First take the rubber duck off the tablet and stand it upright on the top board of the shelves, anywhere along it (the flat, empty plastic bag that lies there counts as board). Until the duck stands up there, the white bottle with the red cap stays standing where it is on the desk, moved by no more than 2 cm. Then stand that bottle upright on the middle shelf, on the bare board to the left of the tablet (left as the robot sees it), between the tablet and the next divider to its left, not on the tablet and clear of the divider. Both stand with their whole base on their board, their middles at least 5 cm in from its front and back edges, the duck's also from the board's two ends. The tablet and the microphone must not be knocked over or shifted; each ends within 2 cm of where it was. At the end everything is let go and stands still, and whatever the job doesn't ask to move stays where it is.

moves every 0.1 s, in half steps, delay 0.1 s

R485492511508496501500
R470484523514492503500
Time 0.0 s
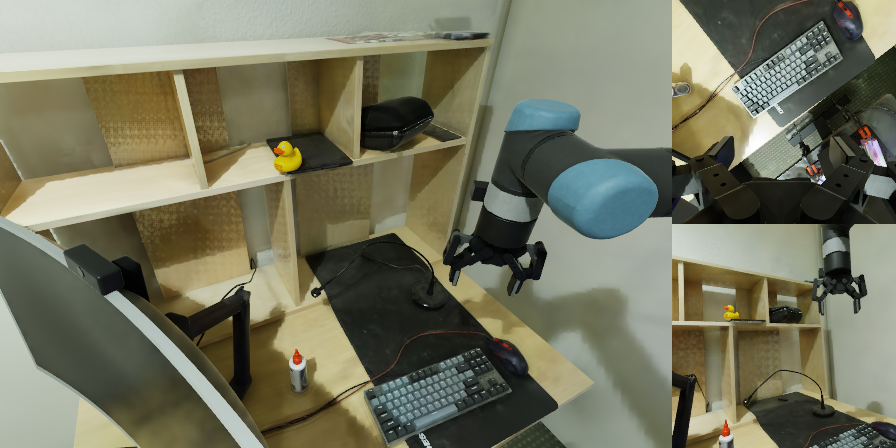C534 R562607358498600502598502479085

R440468548529484505500
R412454570541476506500
R384440593555468509500
R363430609565462510500
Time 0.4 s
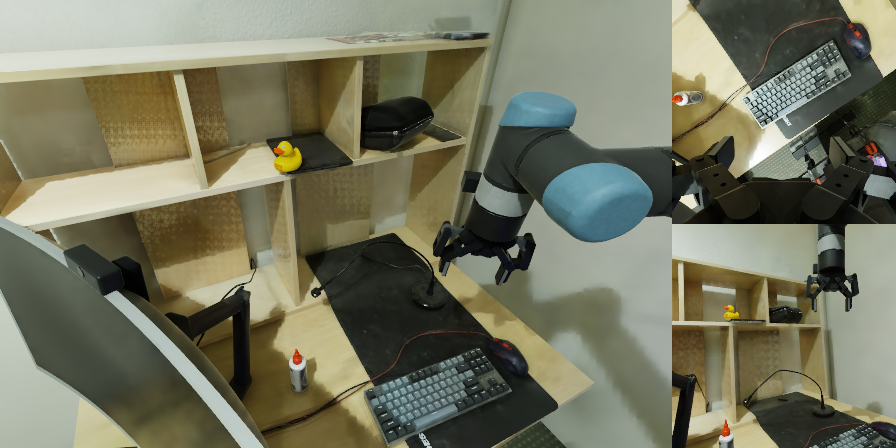C534 R555603365495599515599507487085

R348422618571458512500
R340418623575456511500
R336416623577456513500
R334414623577454513500
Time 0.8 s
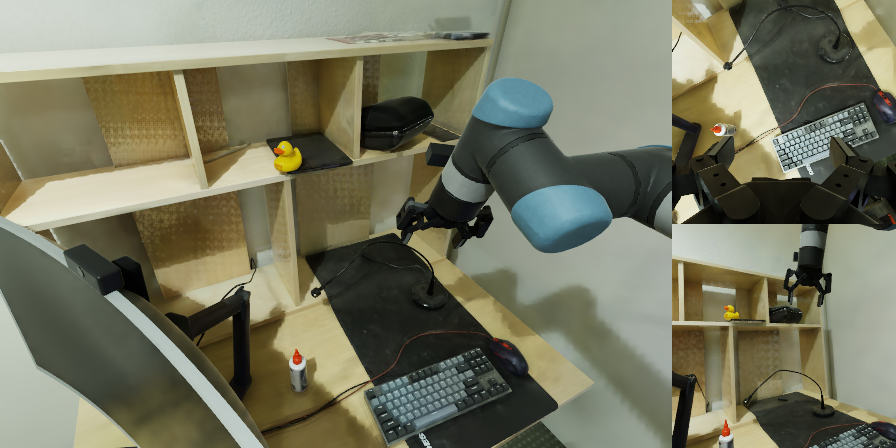C534 R537594380486590542599512507085

R334414623577454513500
R334414623577454513500
R334414623577454511500
R334414623579456511500
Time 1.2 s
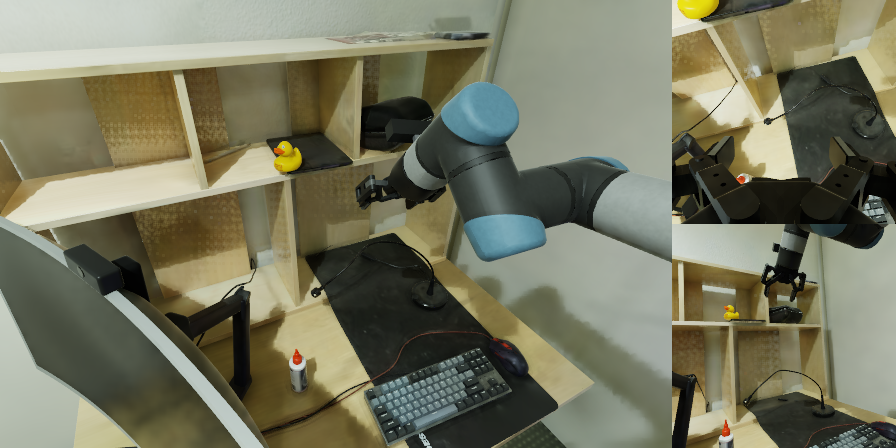C534 R517583395471570565595512530085

R337428629573458511500
R338442635567462510500
R352470636553470507500
R366496635541476506500
